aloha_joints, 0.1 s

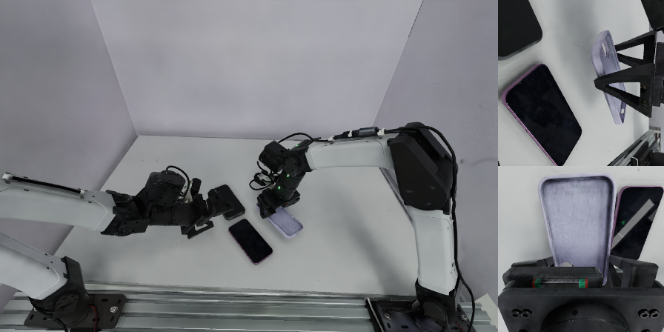R joints 48 118 86 -46 -6 11, 284 -67 64, 7 23 -97, -60 78 14, 76. L joints -53 77 29 15 8 -68, 208 92 126, 39 -74 -55, -1 -60 80, 99. Camera -198 11 652, 76 0 -65, 1 -100 2
[-0.917, 1.349, 0.505, 0.259, 0.145, -1.184, 1.00, 0.830, 2.060, 1.508, -0.798, -0.097, 0.199, 0.77]

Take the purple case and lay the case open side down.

[-0.917, 1.349, 0.505, 0.259, 0.145, -1.184, 1.00, 0.767, 1.963, 1.448, -0.700, -0.306, 0.287, 0.51]
